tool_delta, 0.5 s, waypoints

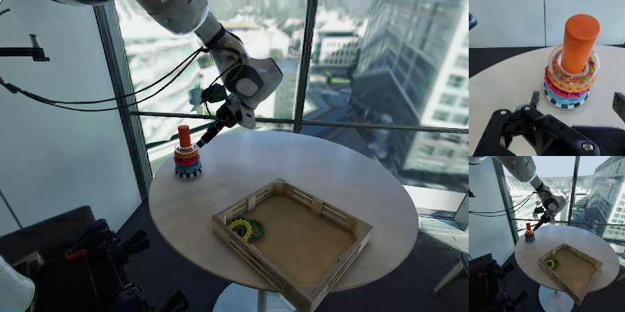R -113 334 749, -68 71 17, 23 -1 97, 87. Camera 486, 0 47 88, 100 0 0

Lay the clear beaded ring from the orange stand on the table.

R528509585496503506500
